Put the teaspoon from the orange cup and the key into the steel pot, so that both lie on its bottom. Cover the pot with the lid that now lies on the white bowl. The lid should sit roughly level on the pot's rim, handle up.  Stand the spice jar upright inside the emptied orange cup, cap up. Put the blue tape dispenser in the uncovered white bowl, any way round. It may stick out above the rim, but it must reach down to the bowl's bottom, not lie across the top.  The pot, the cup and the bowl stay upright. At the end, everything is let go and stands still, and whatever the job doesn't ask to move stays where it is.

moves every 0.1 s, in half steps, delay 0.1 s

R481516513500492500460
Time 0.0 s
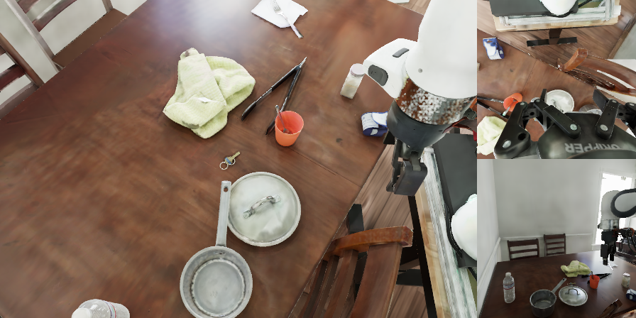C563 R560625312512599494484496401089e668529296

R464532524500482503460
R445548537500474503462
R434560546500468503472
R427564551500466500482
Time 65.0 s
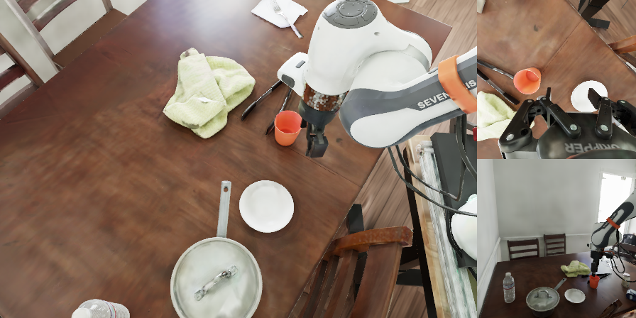C563 R537664349503600501506501400074e618524307

R555500577499512504500
R555500577499512504500
R554500578499512504500
R554500578499512504500
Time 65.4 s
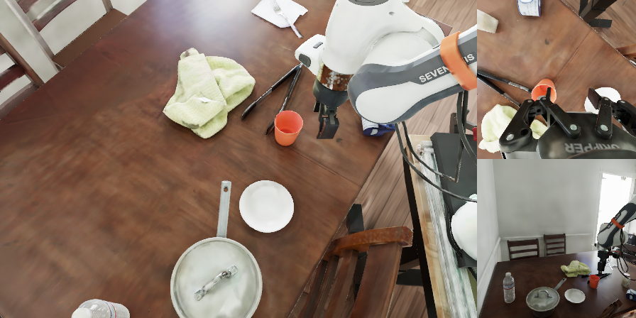C563 R545665361502600501498501400074e620524309

R554500578499512504500
R553502580499512504500
R553504580499512504500
R551506581500514503500
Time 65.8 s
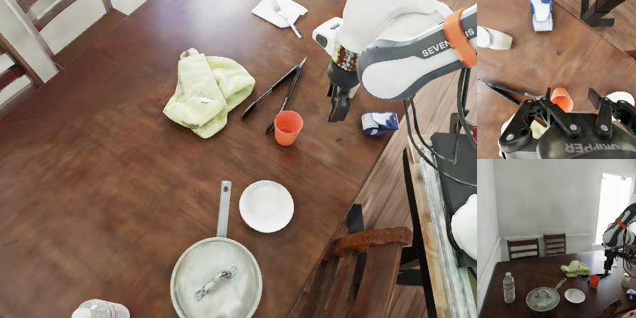C563 R554665372502600501490501401074e621524311

R550508583500514503500
R548510586499514502500
R545510589499512502500
R544508593499512502500
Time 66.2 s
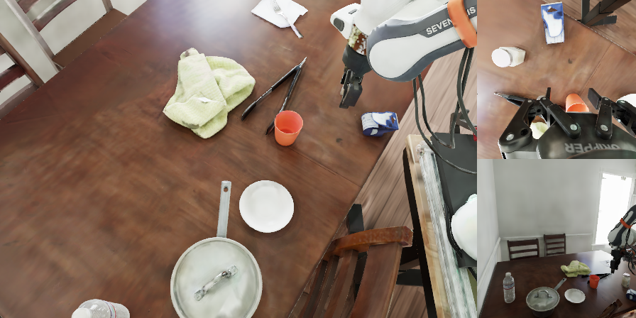C563 R563665382501600500481501402074e622524314

R544510596500512500500
R546510597500512500500
R546510597500514500500
R546510597499514502500
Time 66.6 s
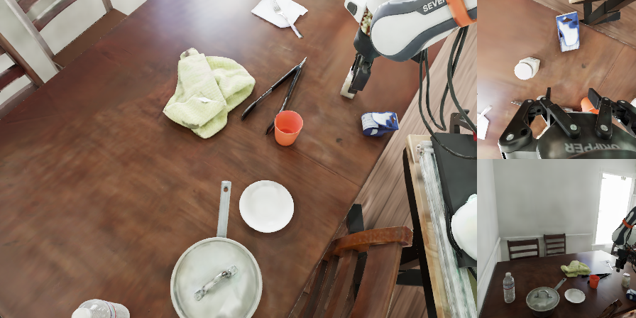C563 R571665394501600501473501404074e620525317

R547510596497512500500
R531510571497508500500
R528514566498506499500
R523516556496506499500
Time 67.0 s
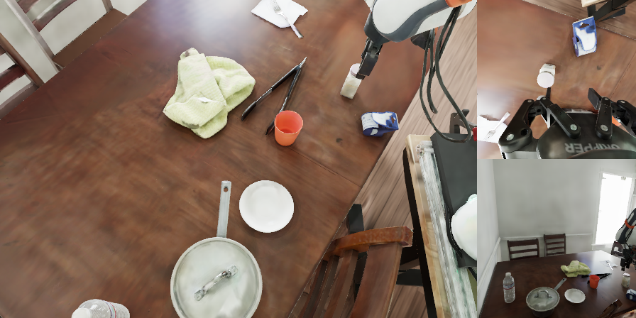C563 R578666406500600502465502406074e617527321

R521516555496506499500
R516514546
R511520536
R506526526
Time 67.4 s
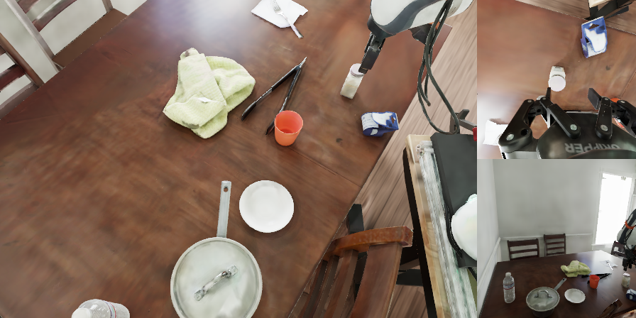C563 R582668411501600502461502408074e615529324

R503530521494500500500
R501530520
R501528520
R499526520
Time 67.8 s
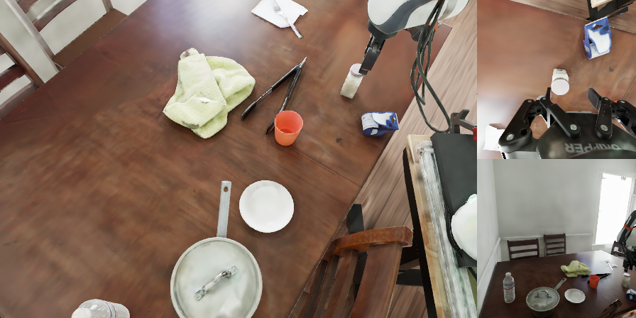C563 R583671413502600501460501408074e612530326

R497526521
R495524522
R495520522
R493516520
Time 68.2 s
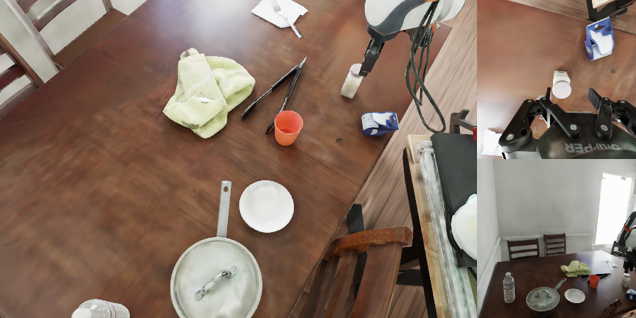C563 R584673413502600499460500408074e610531328

R493512518
R491508516
R491508516
R493506515
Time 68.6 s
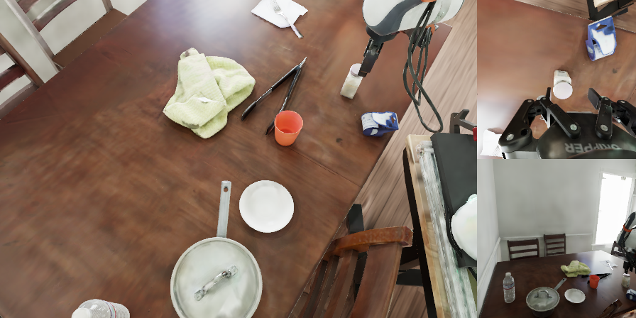C563 R584674414502600499460500408074e610532329

R497506510
R498504506
hold
hold
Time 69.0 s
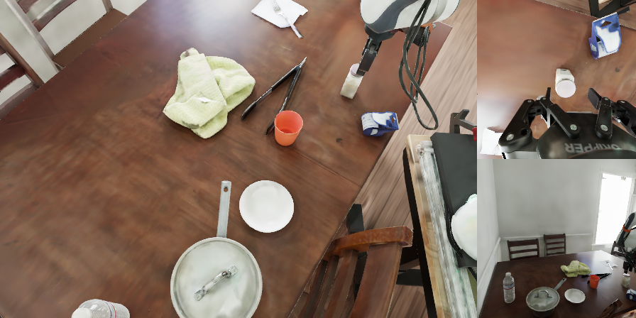C563 R583675416501600499461500408074e609533330

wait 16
R503500497
R503502497
R497512503
R495520509
R492526512
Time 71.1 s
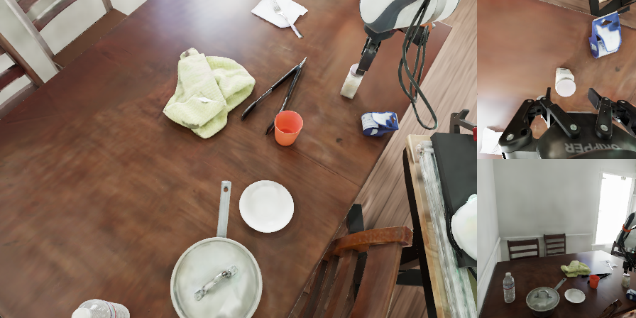C563 R583675416501600500461500408074e609533331

R494532513
R493536515
R494536516
R494534516
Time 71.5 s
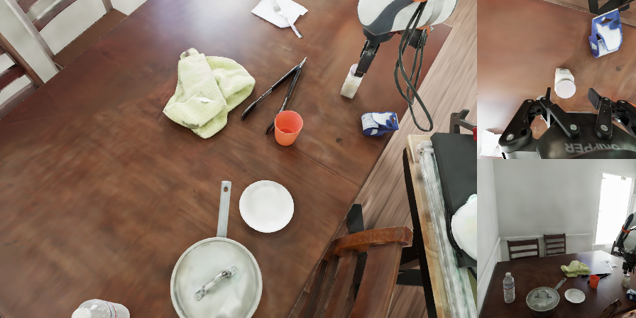C563 R582677415500600499460499408074e607534332

R495534515
R497532516
R497528516
R496522517
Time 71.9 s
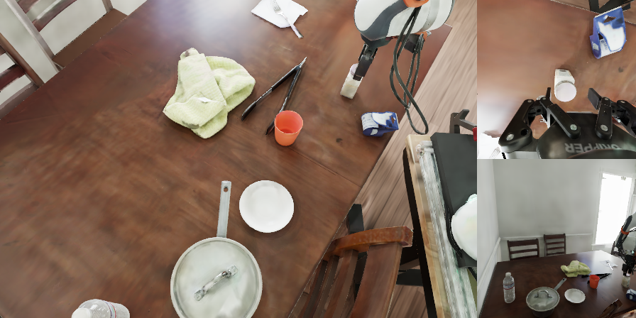C563 R582680415501600499460500408074e606535333

R496518517
R496514517
R494512516
R494512516502498501460
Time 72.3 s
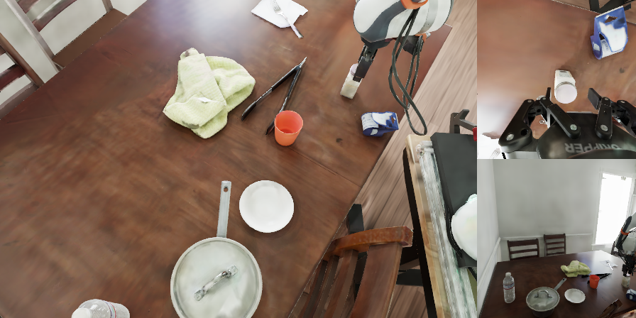C563 R583681415501600499460500408074e605536333

R495512515500500500460
R498510511500500500460
R499508507501500498460
R499504502500500500460
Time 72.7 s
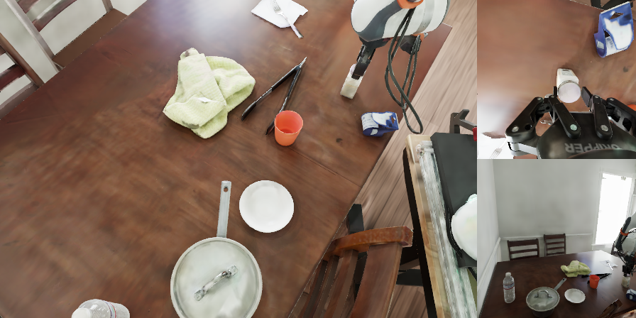C563 R582682417500600500461500408047e605537335

R498500499500500500460
R501500496500500500460
R501500496500500500460
hold
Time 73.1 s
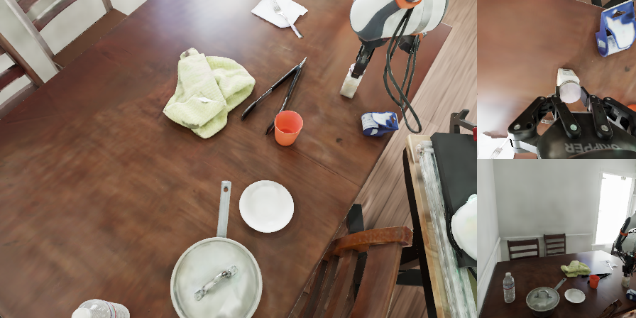C563 R582682418500600500461500408043e605537335

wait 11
R501484496
R501468496
R501430496
R500392494
R487362481498498499490
R472346465497496500490
R456366447
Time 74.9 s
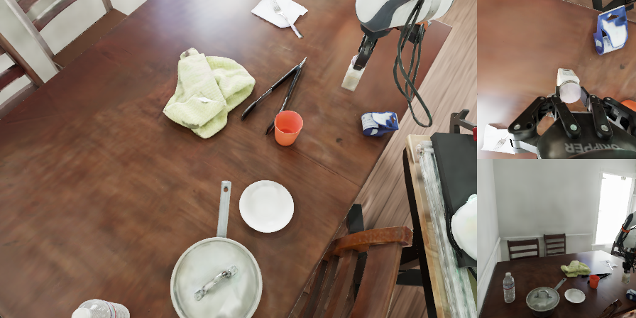C563 R580673418501600501462501407043e608533331

R447396436497496500490
R446430427497496497490
R445452426498496496490
R445462429498496496490
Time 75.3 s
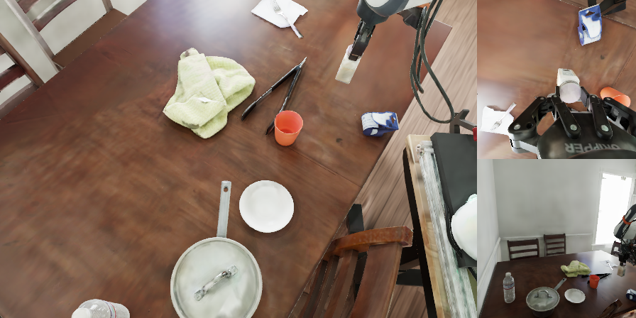C563 R571659411499600501466500406043e616528322

R444464430498496496490
R444462433
R444460433498496496490
R444460436
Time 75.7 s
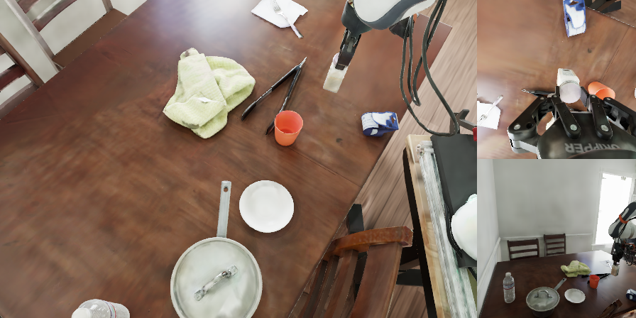C563 R560657402499600500469500405043e617527319

R444460436500496494490
R444464436500496494490
R444466436500496494490
R443470438
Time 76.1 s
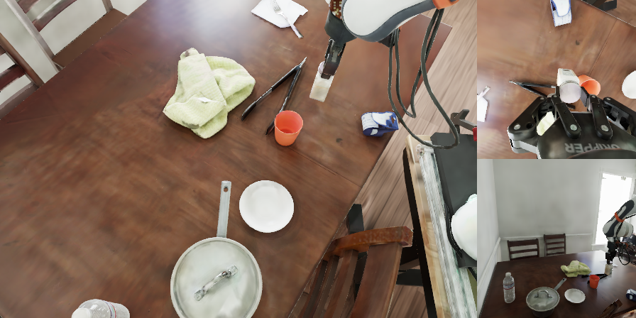C563 R549655392499600500473500404043e617526316

R443474440500498494490
R464476462
R466478468501498496490
R468478475
